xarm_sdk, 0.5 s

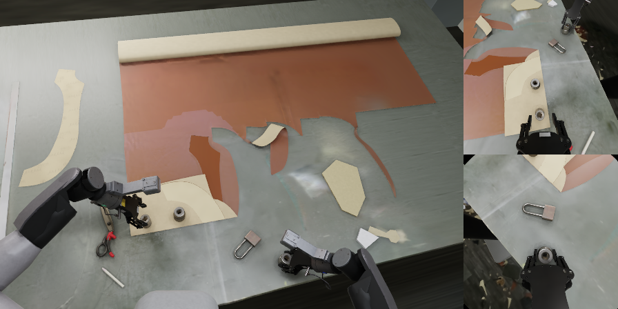R 283 -326 30, 28 42 -86, 83 -55 0, 40. L 427 129 100, 1 -45 -89, -100 -6 1, 55. Camera -4 -6 1191, 51 -13 -85, -7 -99 10
right.set_servo_cartesian([283.1, -326.4, 29.9, -180.0, -30.6, 56.4])
right.set_gripper_position(486)
left.set_servo_cartesian([426.7, 128.7, 99.6, 179.2, -27.0, -86.4])
left.set_gripper_position(670)

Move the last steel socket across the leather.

right.set_servo_cartesian([282.2, -327.8, 53.1, -180.1, -30.7, 56.5])
right.set_gripper_position(261)
left.set_servo_cartesian([422.9, 125.3, 114.2, 179.7, -27.6, -86.3])
left.set_gripper_position(671)
